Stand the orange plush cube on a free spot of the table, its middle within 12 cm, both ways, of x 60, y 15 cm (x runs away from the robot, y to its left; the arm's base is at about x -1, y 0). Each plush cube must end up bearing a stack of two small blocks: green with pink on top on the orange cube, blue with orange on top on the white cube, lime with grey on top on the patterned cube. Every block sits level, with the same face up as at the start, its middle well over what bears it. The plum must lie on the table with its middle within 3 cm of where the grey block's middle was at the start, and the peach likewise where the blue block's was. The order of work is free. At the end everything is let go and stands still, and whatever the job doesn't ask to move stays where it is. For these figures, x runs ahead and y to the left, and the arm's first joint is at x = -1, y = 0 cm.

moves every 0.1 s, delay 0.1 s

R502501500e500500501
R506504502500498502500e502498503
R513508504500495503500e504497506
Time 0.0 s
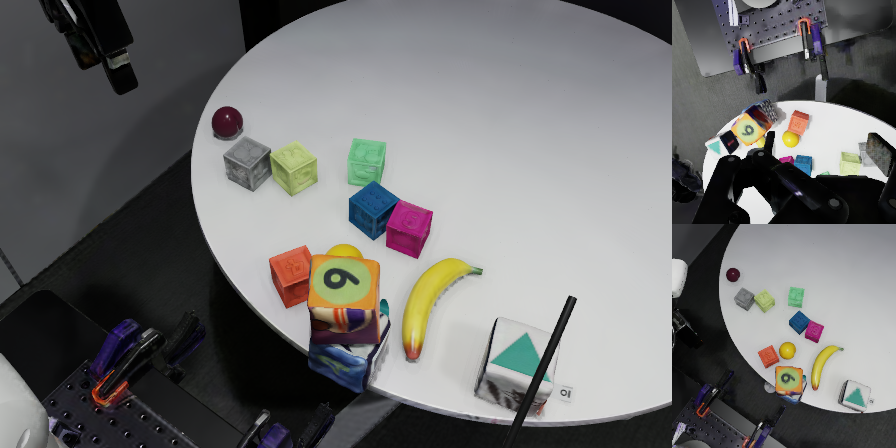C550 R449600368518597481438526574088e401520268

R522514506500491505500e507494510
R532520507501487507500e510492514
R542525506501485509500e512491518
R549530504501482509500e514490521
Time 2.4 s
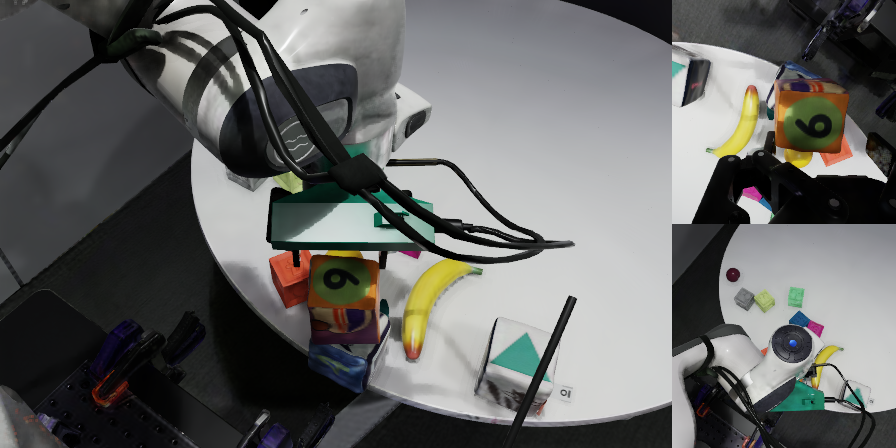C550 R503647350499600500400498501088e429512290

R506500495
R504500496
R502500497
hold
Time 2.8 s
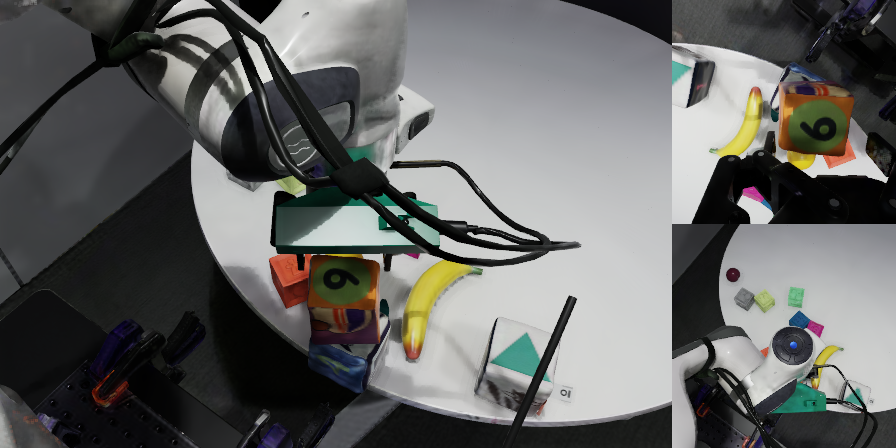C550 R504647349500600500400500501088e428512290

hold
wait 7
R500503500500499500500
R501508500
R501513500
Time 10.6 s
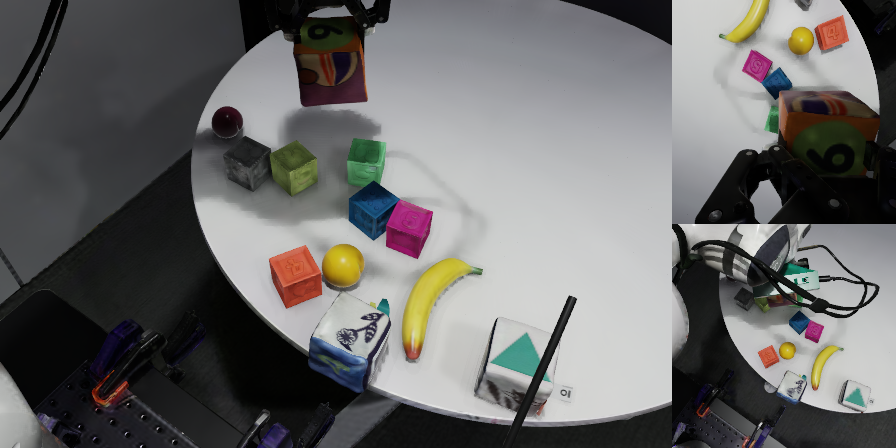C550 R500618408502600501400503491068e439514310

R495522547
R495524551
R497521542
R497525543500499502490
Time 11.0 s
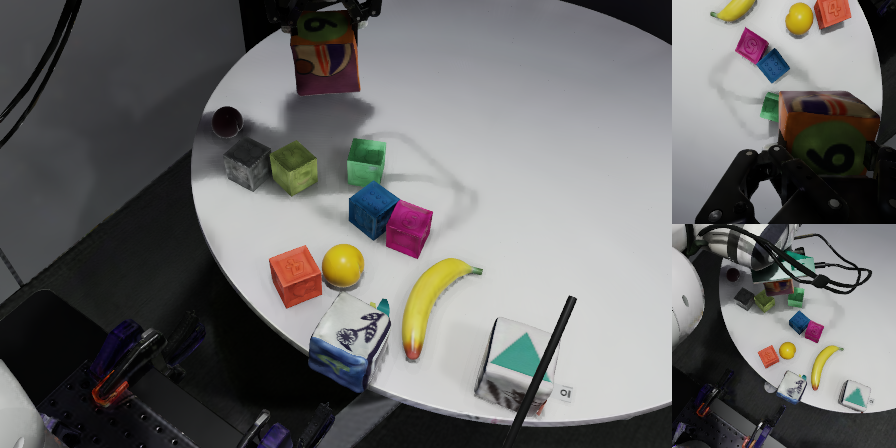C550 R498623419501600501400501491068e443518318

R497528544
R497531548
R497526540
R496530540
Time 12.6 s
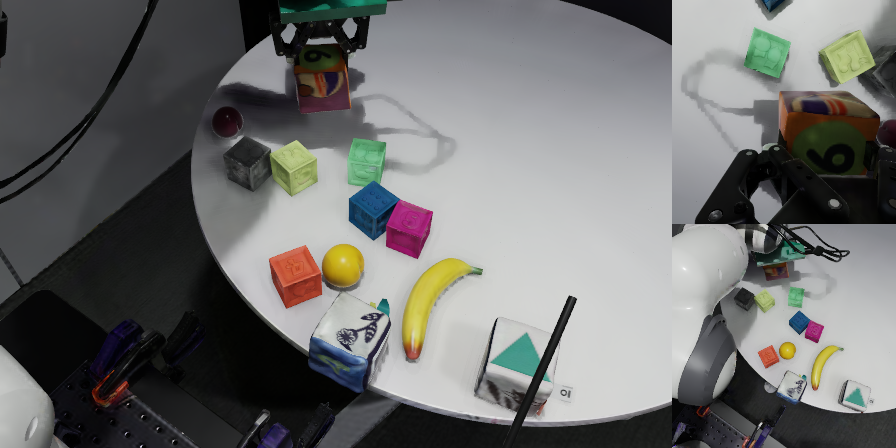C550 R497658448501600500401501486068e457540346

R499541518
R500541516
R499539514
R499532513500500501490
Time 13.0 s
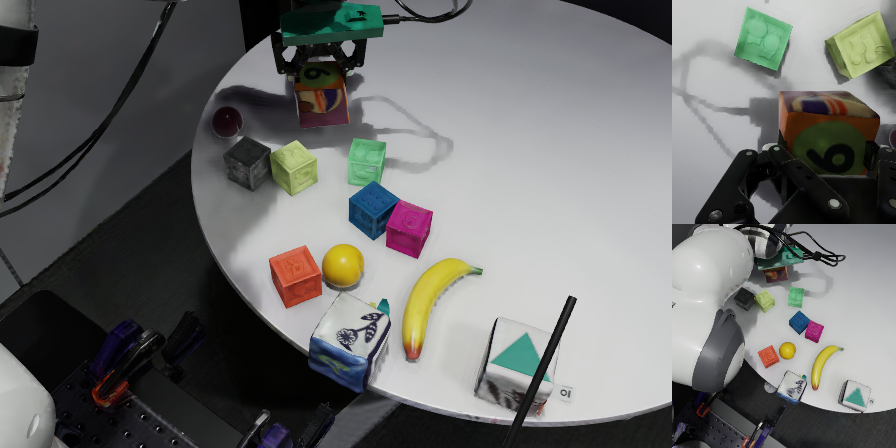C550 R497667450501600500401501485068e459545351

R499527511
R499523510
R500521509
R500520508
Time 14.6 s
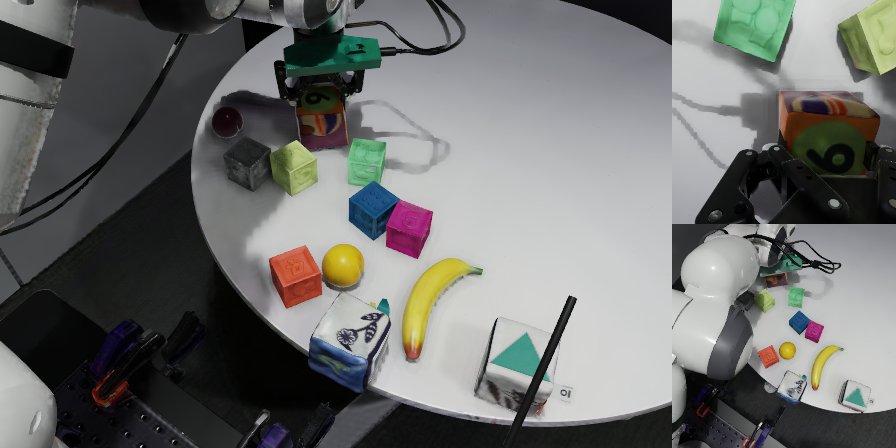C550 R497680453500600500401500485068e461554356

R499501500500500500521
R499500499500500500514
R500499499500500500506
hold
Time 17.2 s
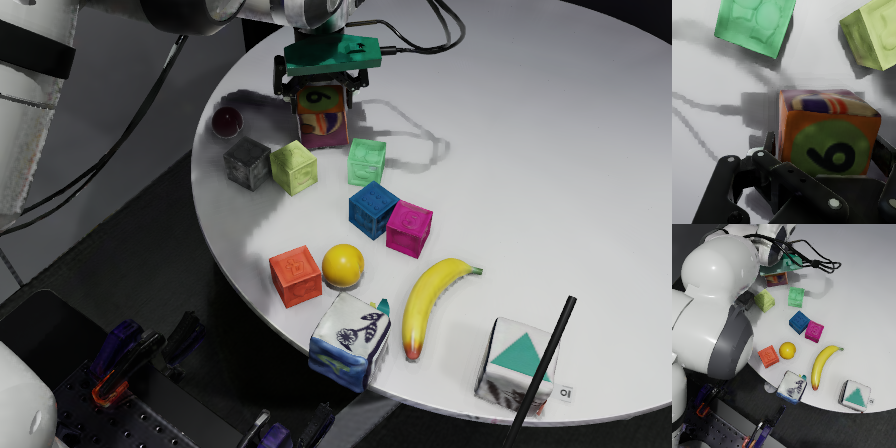C550 R497678454501600501401501485089e460552355

R504437488499506501500
R512450475499510502500
R518468464499513502500
R522488457499514503500
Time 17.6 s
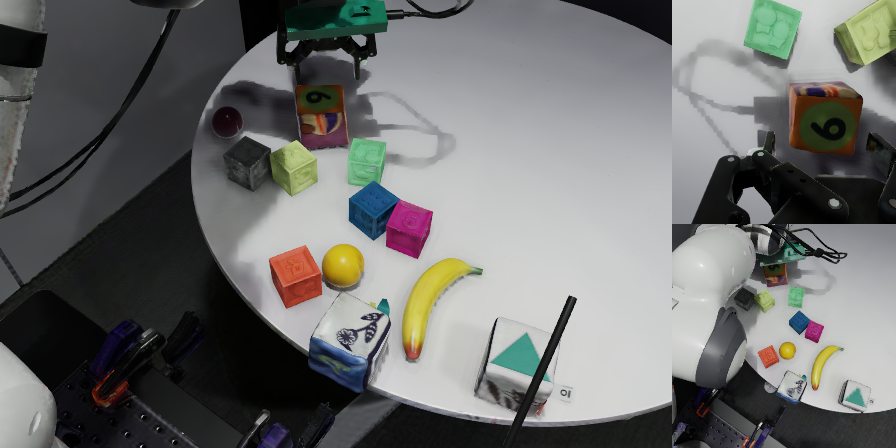C550 R501662451503600502400503492089e459545350

R523506455498514503500
R522515459499514503500
R519518466501513503500
R511514477502510502500
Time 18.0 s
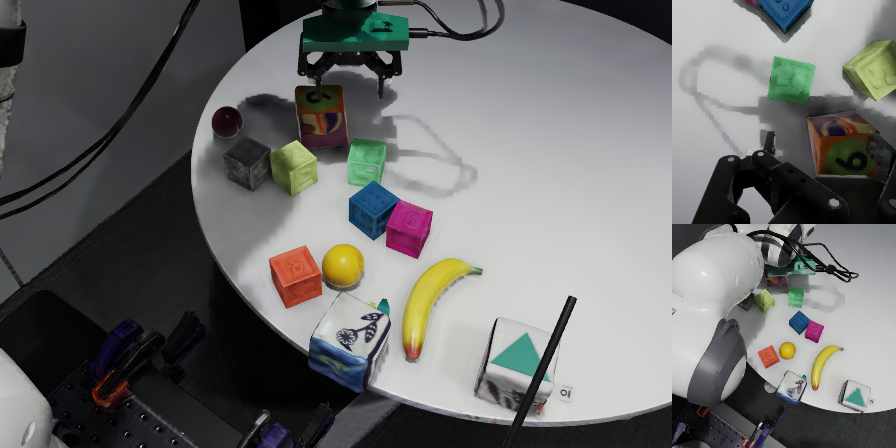C550 R510664438502600499400502505089e460541345

R507514483502509502500
R504513488502508502500
R503513491502507502500
R503512493502507502500
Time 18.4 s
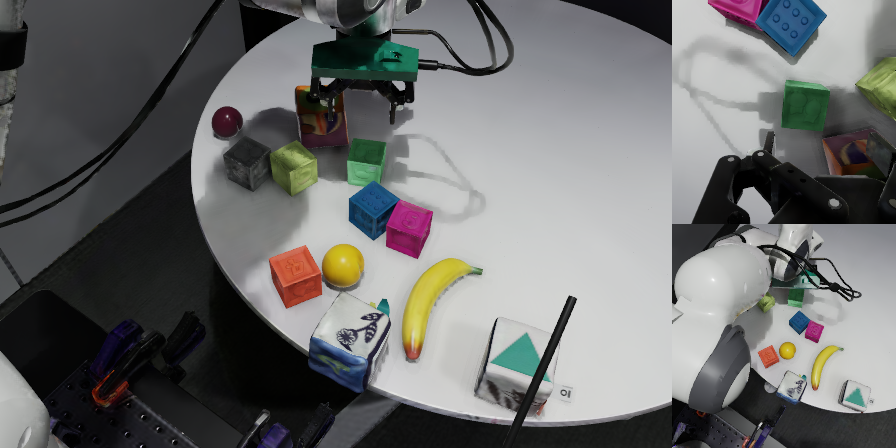C550 R513669432501600499401501512089e462540344

R503511495502506502500
R502510497502505502500
R502510499502504501500
R502510499502504501500
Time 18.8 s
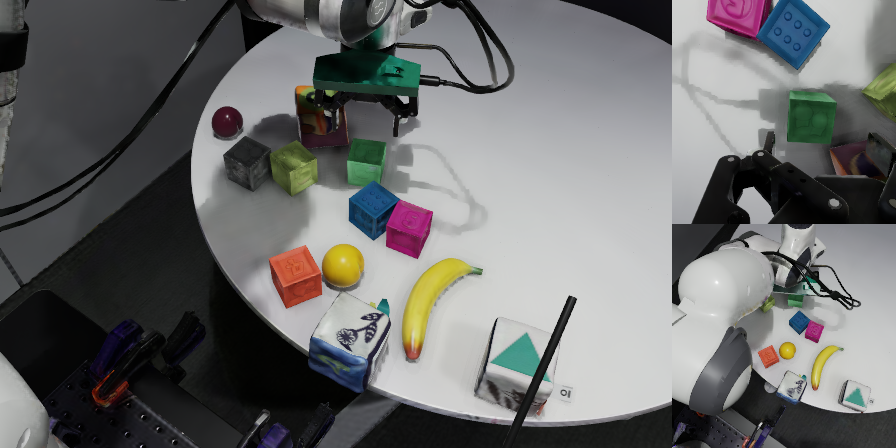C550 R514671429501600499401501516089e462540344

R502511500502504502500
R502511500502504502500
R502509502502504502500
R501508504502503502500
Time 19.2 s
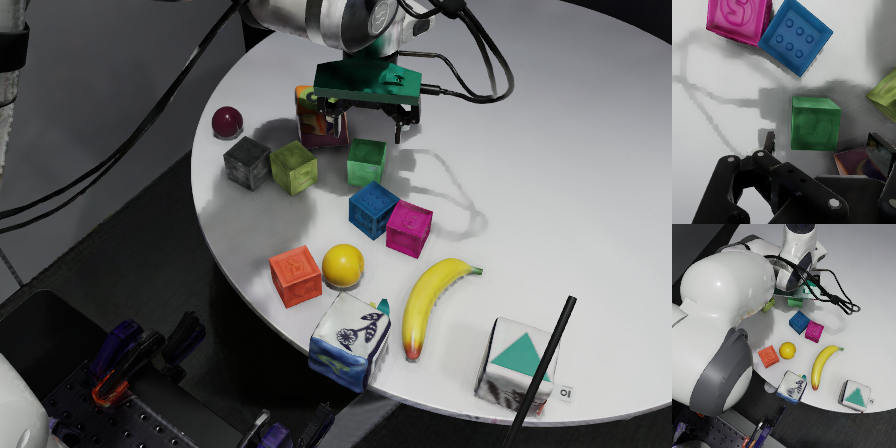C550 R515672427501600499402501519089e463540344

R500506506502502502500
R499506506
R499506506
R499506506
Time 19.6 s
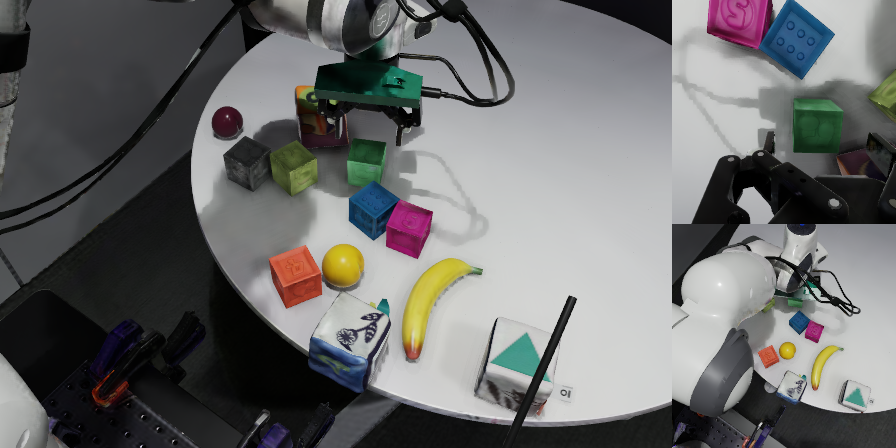C550 R515673427501600499402501519089e463541344

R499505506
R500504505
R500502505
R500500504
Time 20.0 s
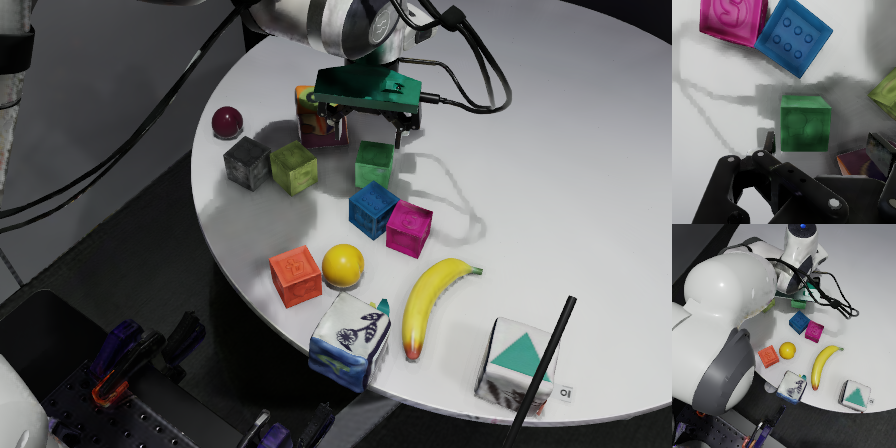C550 R515674428500600500402500521089e463541344

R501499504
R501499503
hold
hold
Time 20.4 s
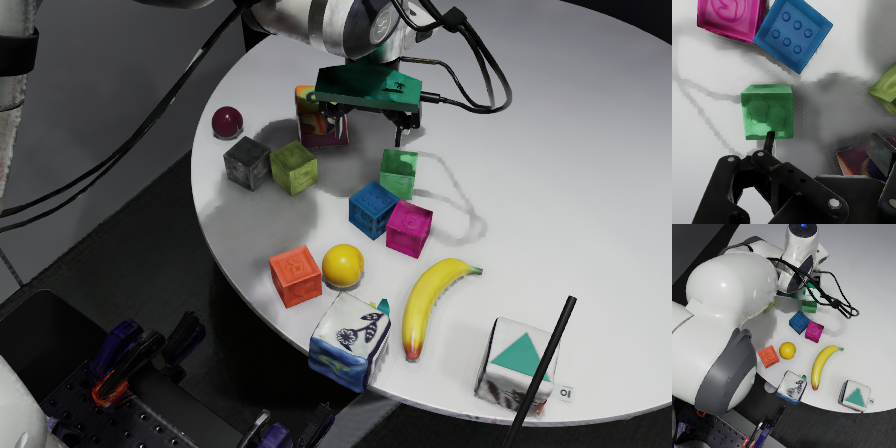C550 R515674429500600501402500521089e464542344

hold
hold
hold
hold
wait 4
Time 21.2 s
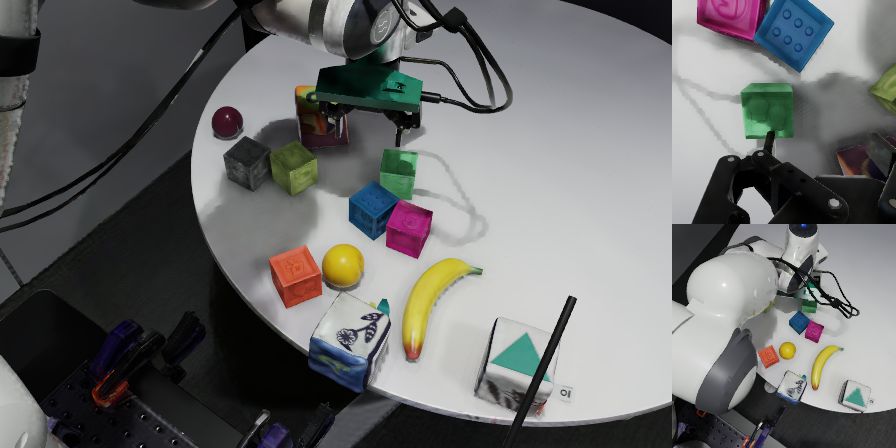C550 R515674429500600501402500520089e464542344

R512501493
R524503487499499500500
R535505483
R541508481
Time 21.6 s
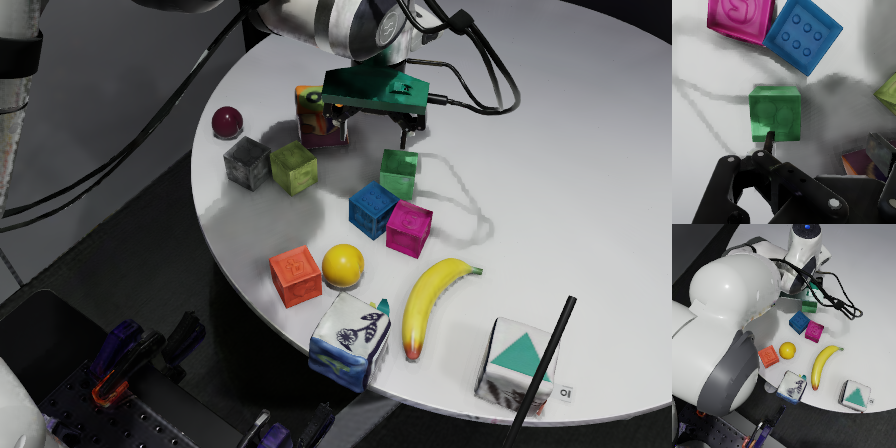C550 R519674426499600501402499520089e466542344

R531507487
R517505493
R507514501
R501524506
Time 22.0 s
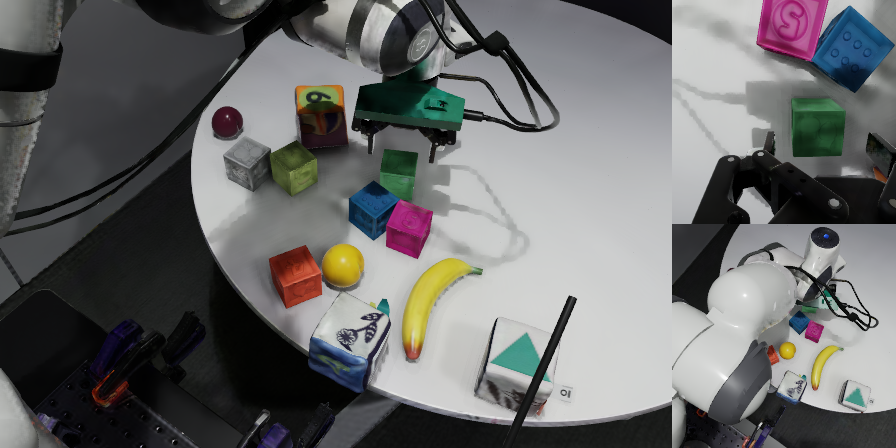C550 R527676422499600500402499520089e470545343

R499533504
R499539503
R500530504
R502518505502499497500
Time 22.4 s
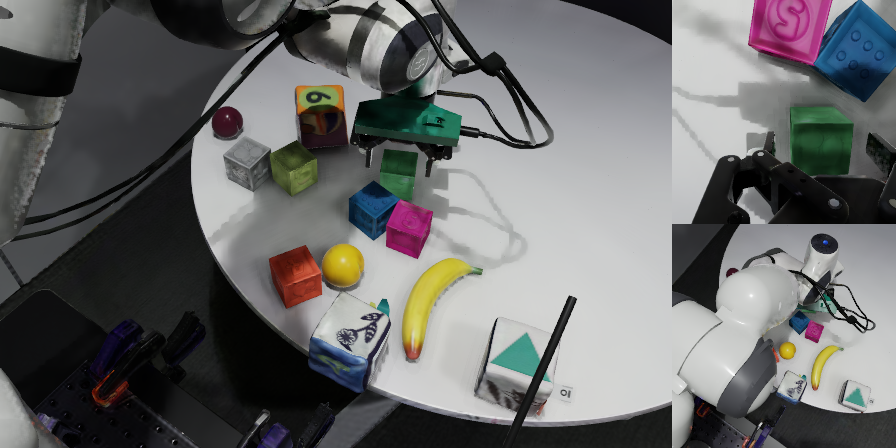C550 R526686421497600499402498520089e471548345

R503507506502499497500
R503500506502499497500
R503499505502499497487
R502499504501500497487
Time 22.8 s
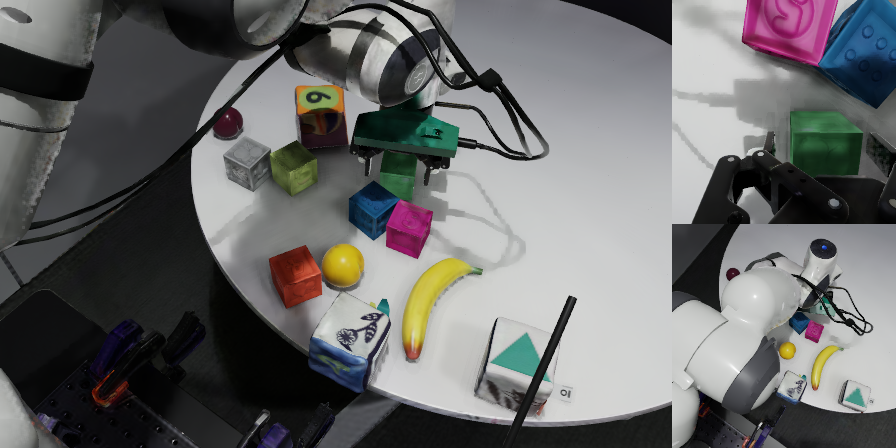C550 R527687422498600500402498519086e472550346

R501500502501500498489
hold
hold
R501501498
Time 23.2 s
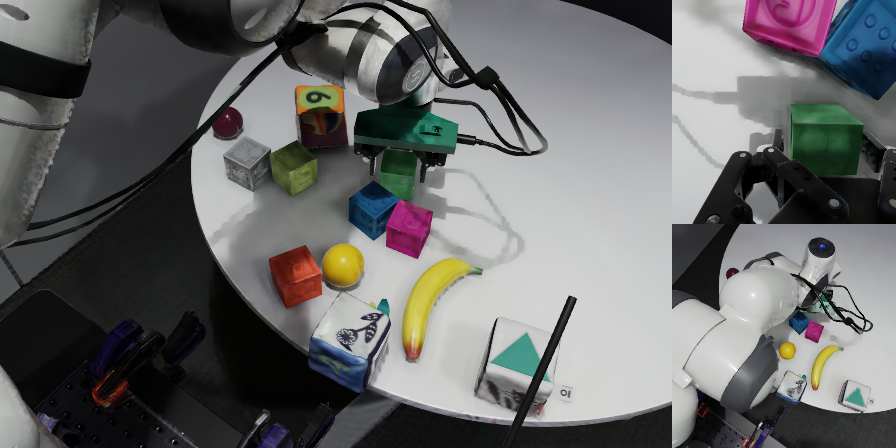C550 R527687423500600501402500518075e471550346

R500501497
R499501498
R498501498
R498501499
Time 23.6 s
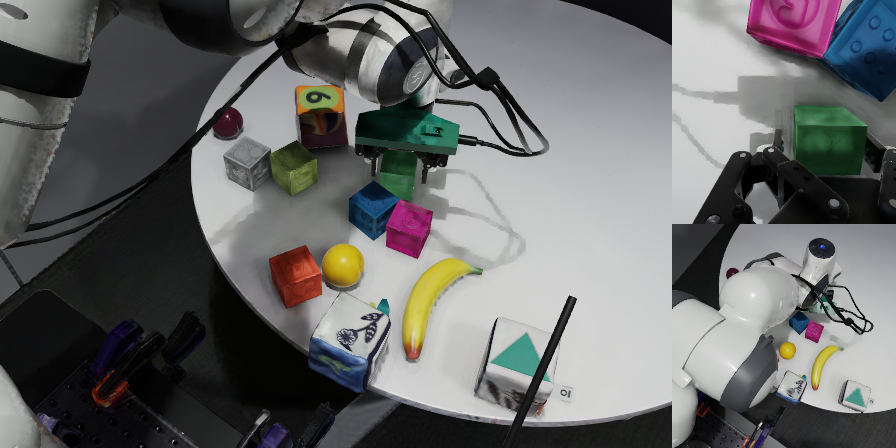C550 R527687422500600501402500518075e471550346

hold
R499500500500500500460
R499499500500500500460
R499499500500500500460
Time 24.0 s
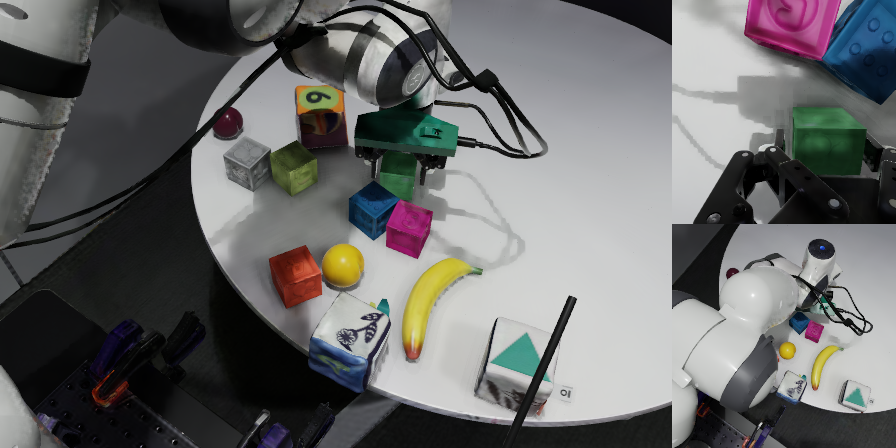C550 R527688422500600501402500519063e471550346

R499499500500500500460
R499487499500500500460
R498476498500500500460
R499459498500500500460
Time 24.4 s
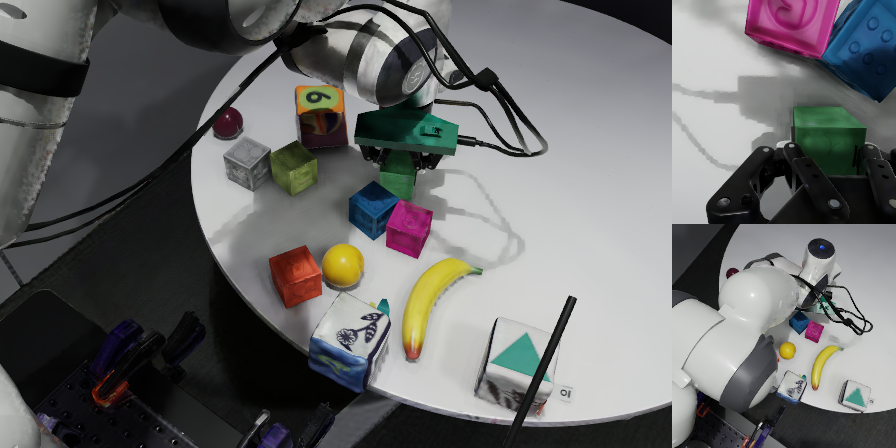C550 R527687423500600501402500518046e471549346

R498444498499500500460
R496452496
R495465494
R494482492
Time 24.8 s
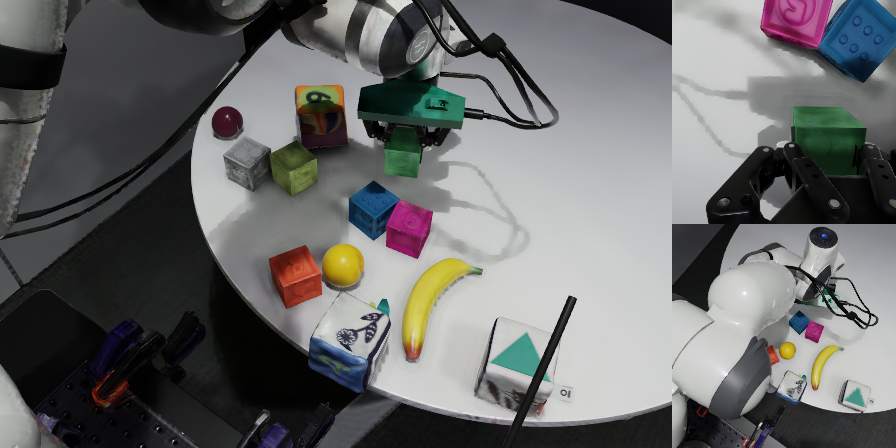C550 R528674424502600502402501518046e469544343

R494494492498501502490
R495498492498501502490
R496497493
R498496495
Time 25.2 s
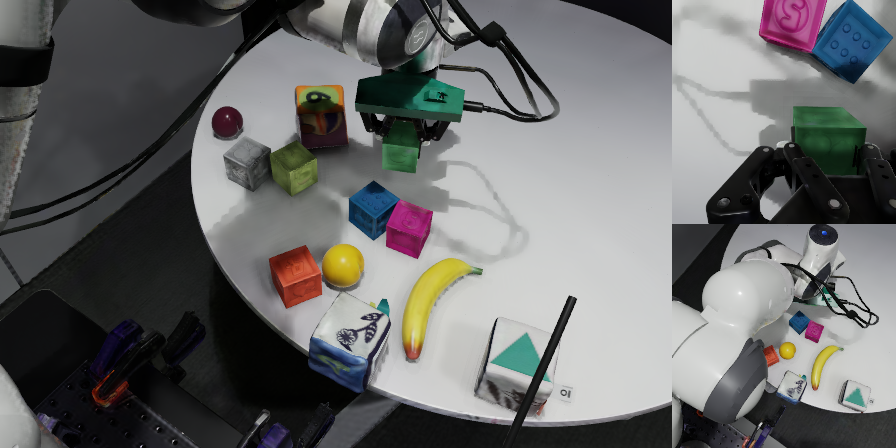C550 R527674423501600501402500519046e468543342

R499495497
R500495498
R500497499
hold
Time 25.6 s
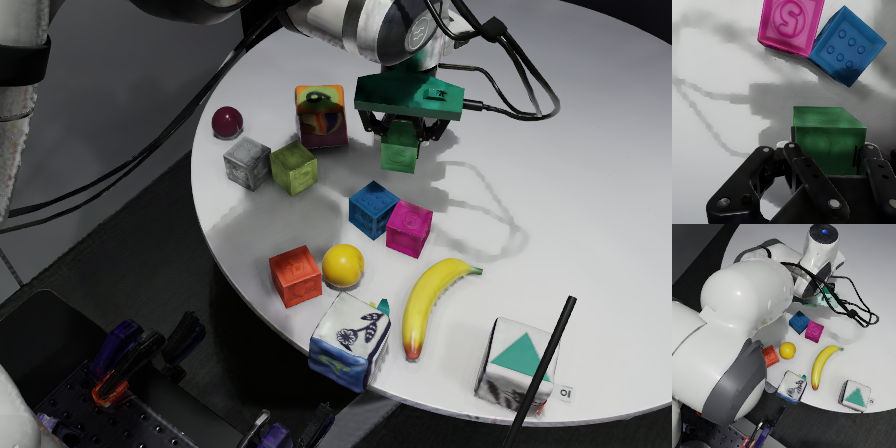C550 R527672423500600501402500519046e467542342

hold
hold
hold
hold
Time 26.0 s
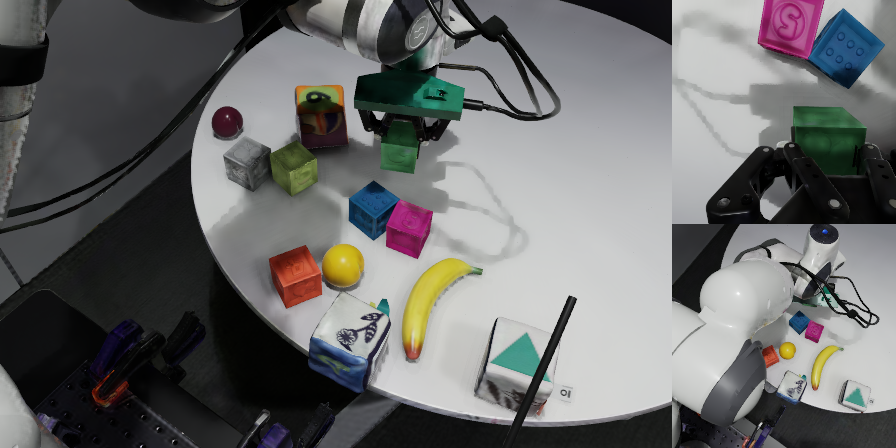C550 R527672422500600501402500519046e467541341

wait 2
R496488506500497500490
R491476510500494500490
R482469518500492500490
R476466524500489500490
R476470526499489499490
R474478529499488499490
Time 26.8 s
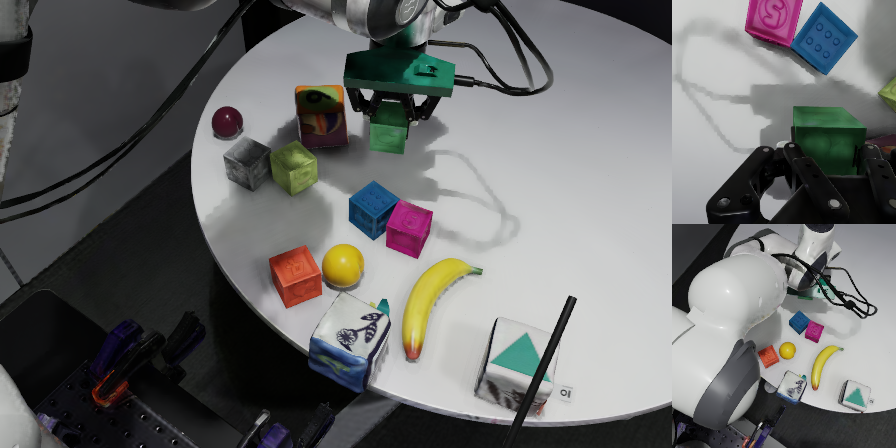C550 R520663428499600502401499514046e464539341

R473484531499487498490
R476490530499488498490
R475494531498488498490
R475497532498487498490
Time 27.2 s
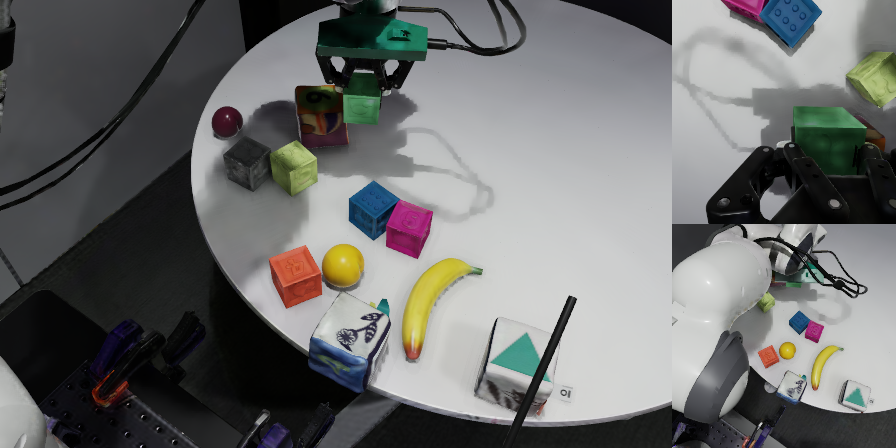C550 R510659437498600502400498506046e461538342

R478499533498488497490
R480506534499488497490
R483512532499489497490
R487515529499490498490
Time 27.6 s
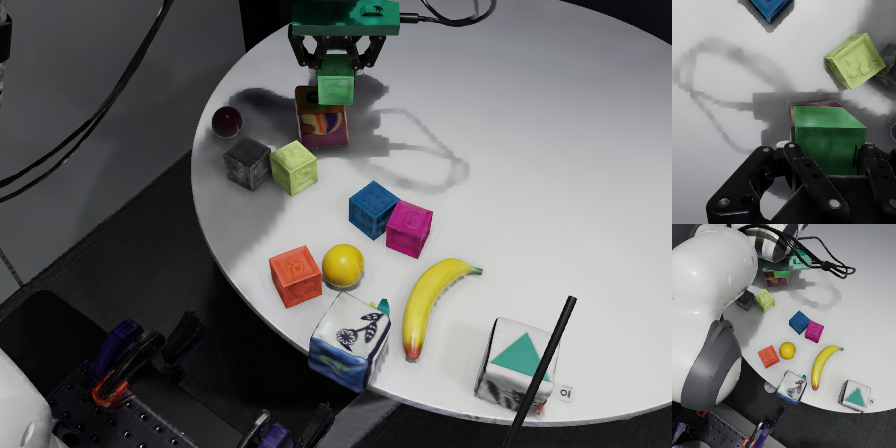C550 R500657445498600502400498497046e458539345

R491515526498491498490
R496513521498492497490
R501514517499493497490
R503514514499494497490
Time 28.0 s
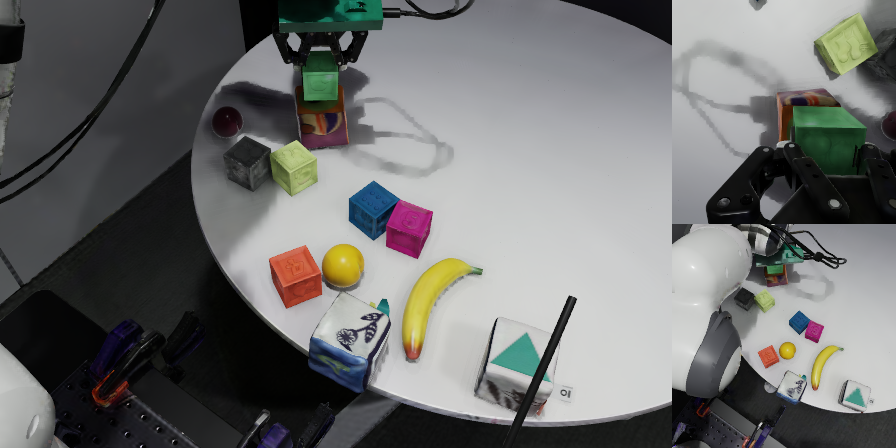C550 R496660450498600502400498492046e458542348

R505515512499494497490
R505515512499494497490
R505515512499494497490
R504515512500495497490
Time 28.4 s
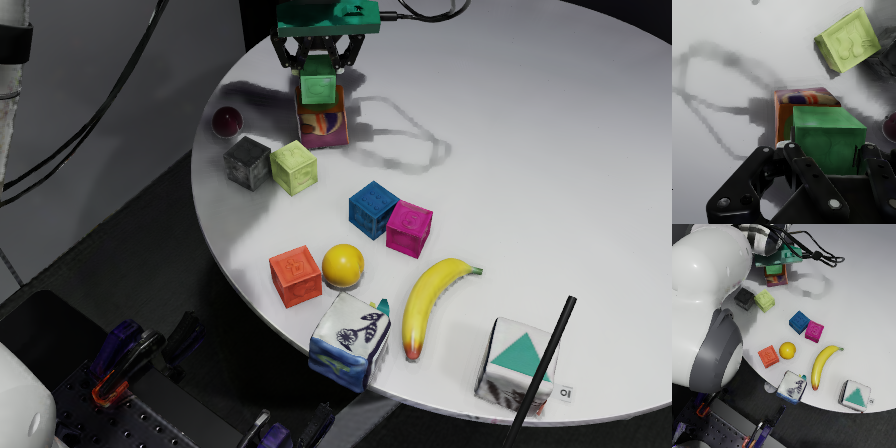C550 R495663450498600501400498491046e458544350

R504515512500495497490
R505512512500495497490
R507509512501495497490
R507507511501495497490
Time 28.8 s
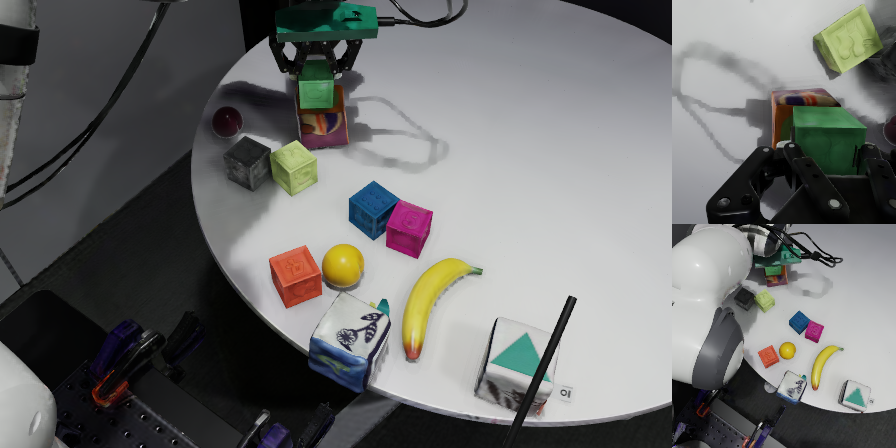C550 R494665451497600500401497490046e458545351

R508506511501495497490
R508506511501496497490
R507506511501496497490
R506506509501497498540
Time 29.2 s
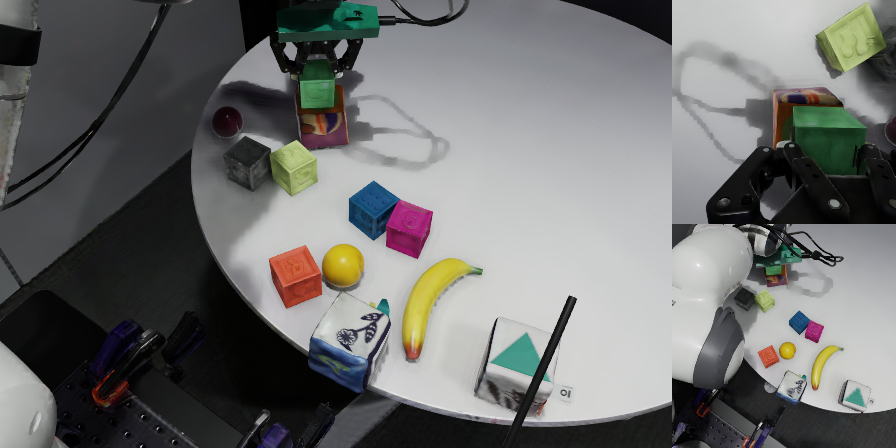C550 R495665452498600500401498489046e458546351

R504505507501498498540
R502503504500499499540
R501501502500499499536
R501499500500500500527
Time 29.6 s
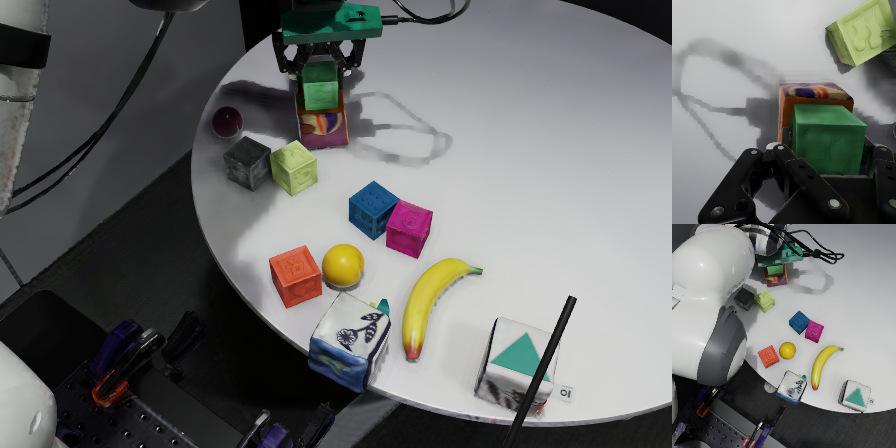C550 R496667454500600501401500486070e459548352

R501499498500500500519
R501499498500500500510
R500499497
R500499497
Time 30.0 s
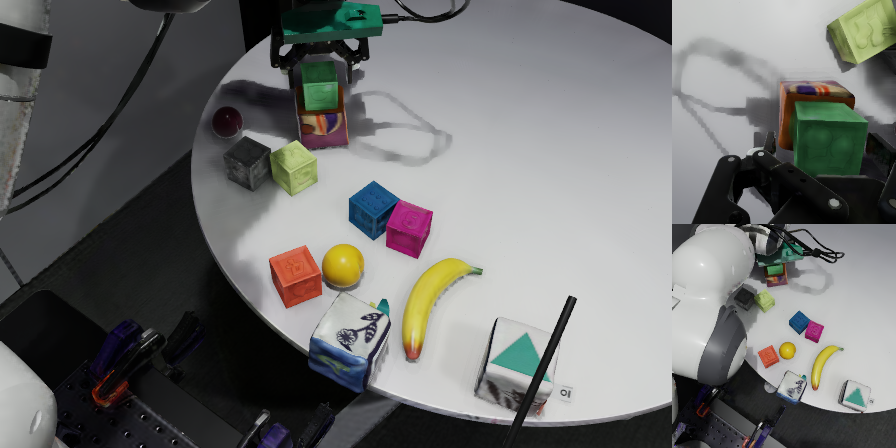C550 R497667454500600501401500486088e459548353

R500499498
R499499498
R499499498
R499499498
R499499498
R499499498
R498499498
R498499498
R498499498
R498499498
R499499498
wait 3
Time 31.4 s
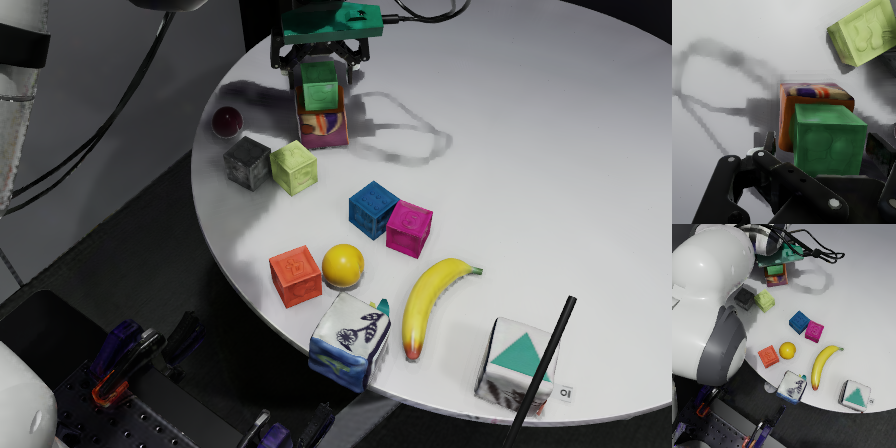C550 R497667453500600501401500486088e459548352

hold
hold
hold
R499484501
R499467501
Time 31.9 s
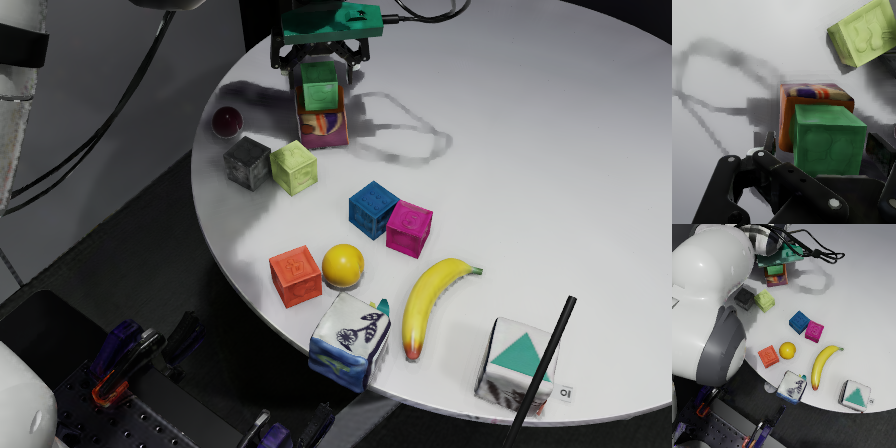C550 R497666453500600501401500486088e458546352

R501447497499499500500
R501433491498497501500
R506450477498493501500
R512473464498489501500
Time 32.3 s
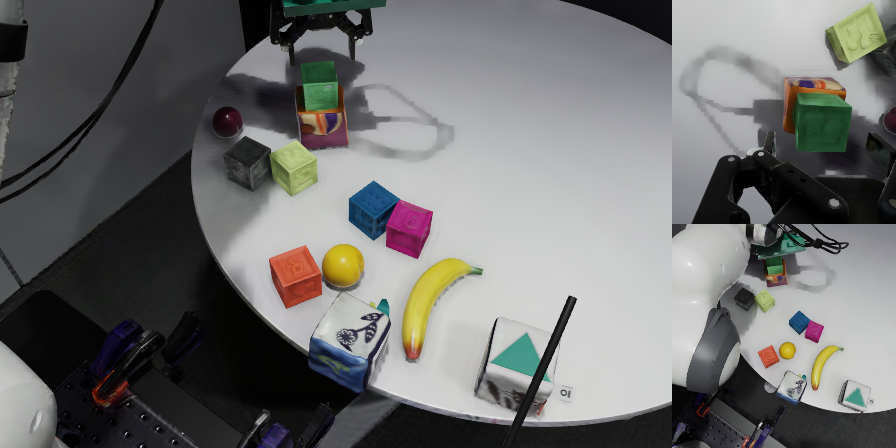C550 R498650453501600502401502483088e457541348

R516497453498487502500
R513508459498490502500
R512514462499489502500
R510515464500488502500
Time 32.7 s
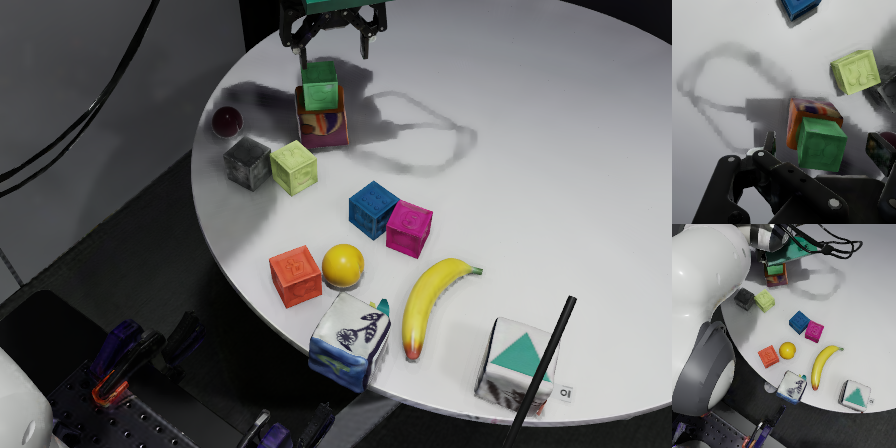C550 R503650441501600500404501472088e457535341

R511516461500486502500
R508511469501489501500
R509511469501489501500
R509512469501488501500
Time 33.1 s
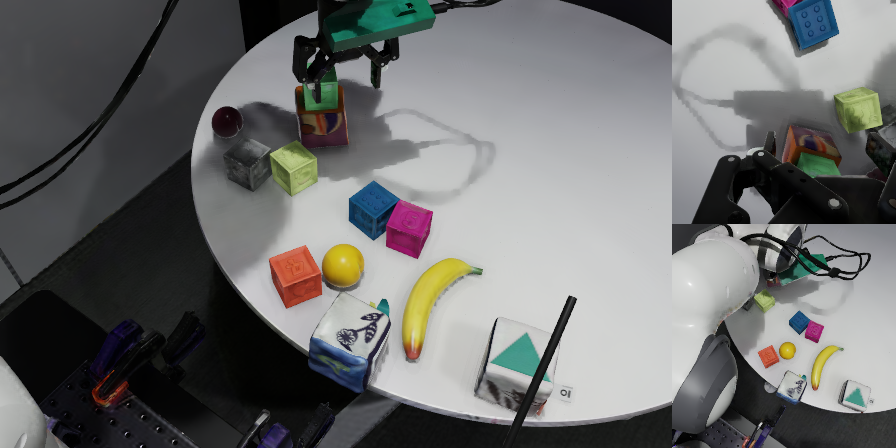C550 R507655430501600499408500461088e458533337

R511515465501486501500
R508512473501489501500
R509514472501488501500
R510516472501487501500
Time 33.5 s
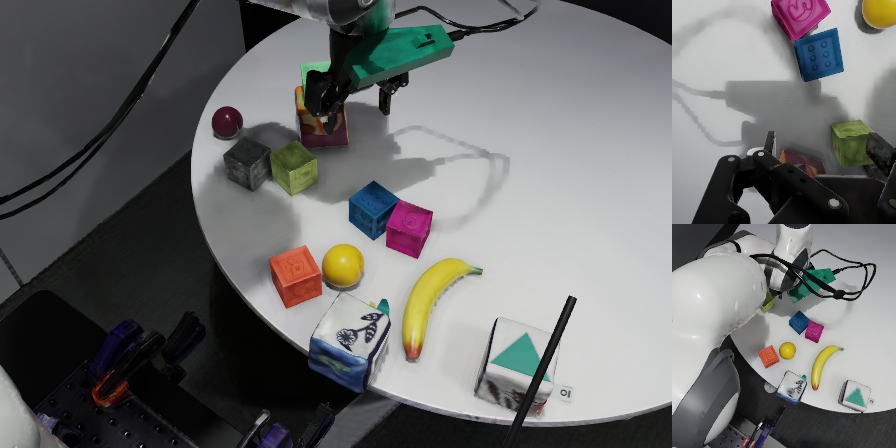C550 R511661420500600499413500451088e460531334

R511518471501486501500
R509515476501488500500
R508515481501489500500
R506513486501490500500
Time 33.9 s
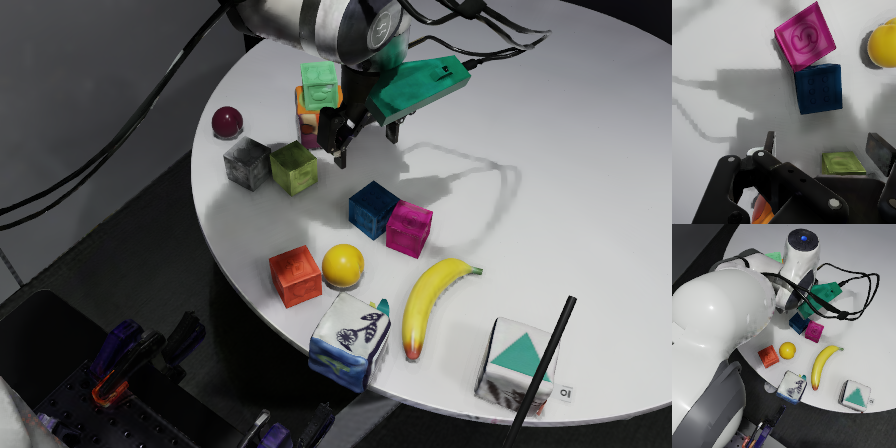C550 R514667411499600499419499441088e462530332

R505512489501491500500
R505512492501492500500
R505511495501493500500
R505509498501494500500
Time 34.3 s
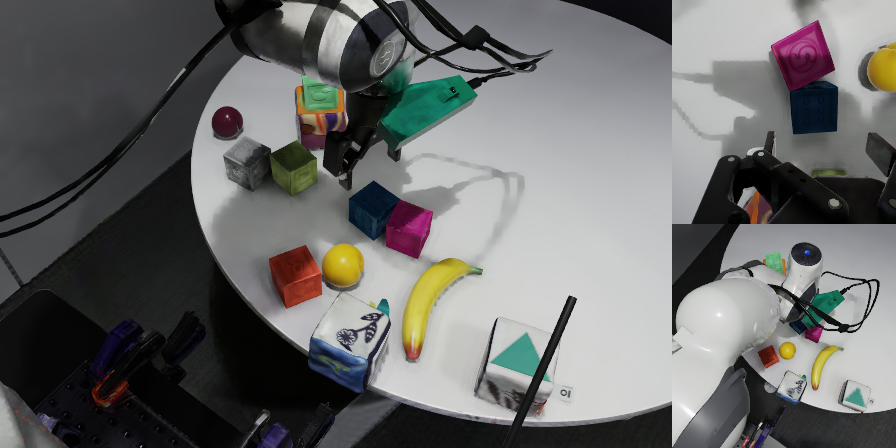C550 R515670406499600500424499436088e463530331

R505509500501494499500
R505509501501494499500
R505510501501495499500
R505510501500495500500
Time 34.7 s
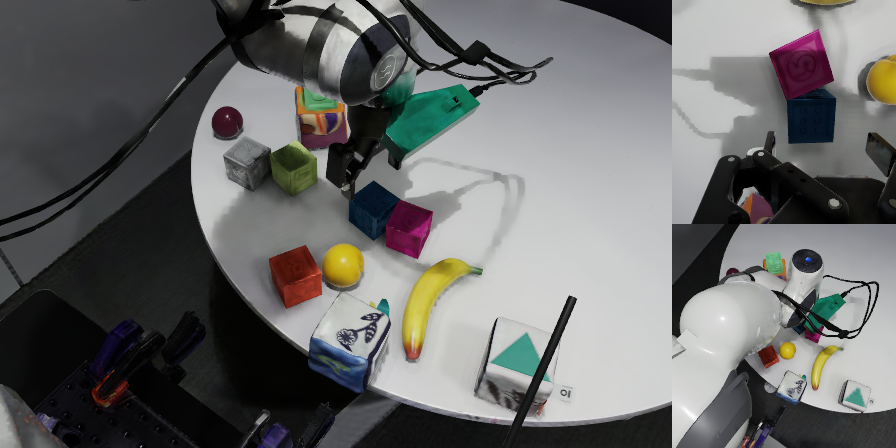C550 R515672404499600500426499433088e464530330

R505509502500496500500
R505507505500496500500
R505505507501497499500
R504504508
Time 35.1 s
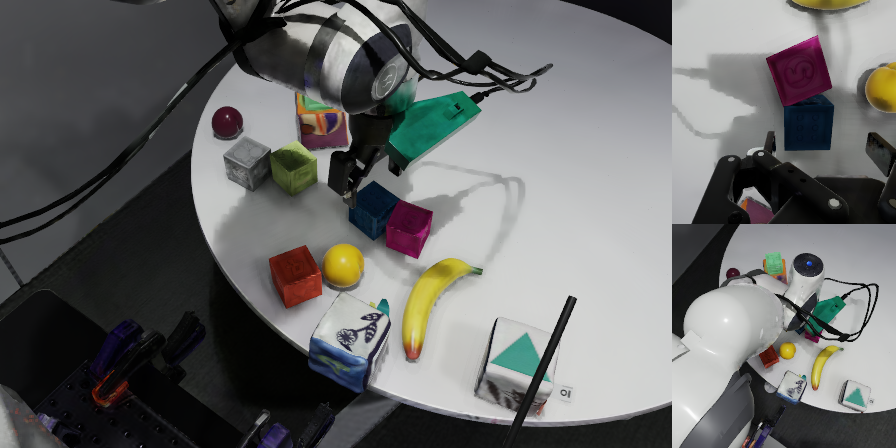C550 R515673403499600500427499431088e464531330

R504503508
R503503507
R503503506
R504503506
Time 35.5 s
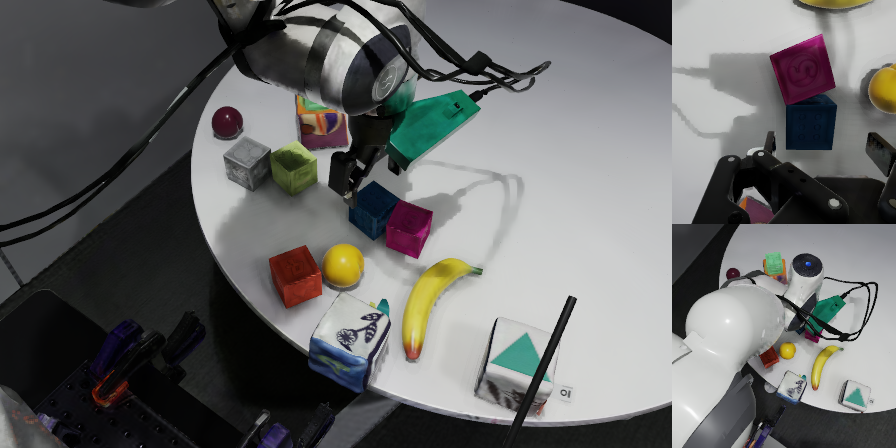C550 R515674403500600500429500430088e465531330

R504502505
R503501505
R501500503
hold
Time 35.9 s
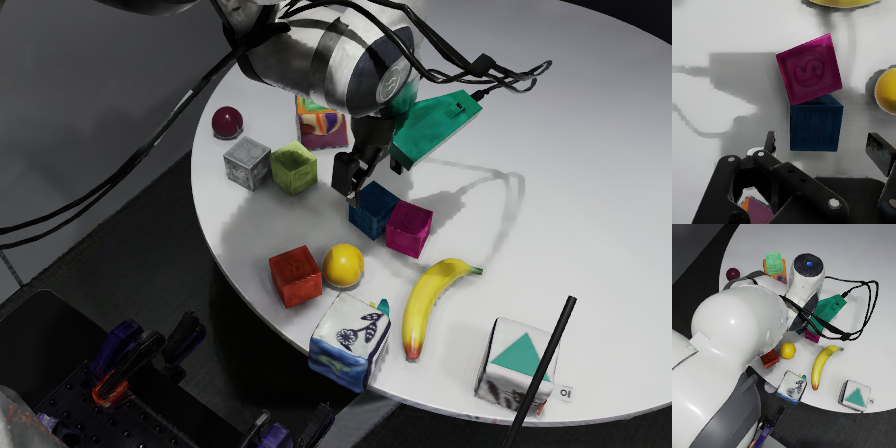C550 R517674404500600501429500429088e466532330

hold
hold
hold
hold
